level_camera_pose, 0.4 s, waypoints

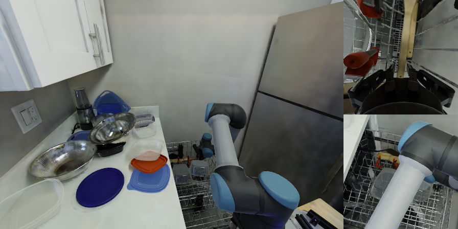R 263 909 1014, -13 97 22, -32 -25 91, 37. Camera 540, 0 42 91, 100 -1 0
R566727504487597522468475591037

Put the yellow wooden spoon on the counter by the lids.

R566728504487597521468475591037
